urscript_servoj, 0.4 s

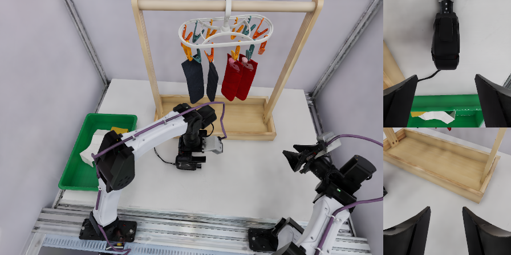R joints -42 48 32 -12 -71 -25, 260 -331 231, 85 51 -14, 51 -86 -1, 43. L joints -46 119 104 -73 4 45, 281 40 122, -1 -9 -100, -100 1 1, 80. Camera -107 -13 889, 56 4 -83, 6 -100 -1
servoj([-0.7356, 0.8380, 0.5637, -0.2082, -1.2366, -0.4438]) # right
rq_move(128) # right
servoj([-0.7948, 2.0729, 1.8207, -1.2780, 0.0685, 0.7903]) # left
rq_move(20) # left

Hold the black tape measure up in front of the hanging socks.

rq_move(126) # right
servoj([-0.8295, 2.1677, 1.8168, -1.2528, -0.0436, 0.7640]) # left
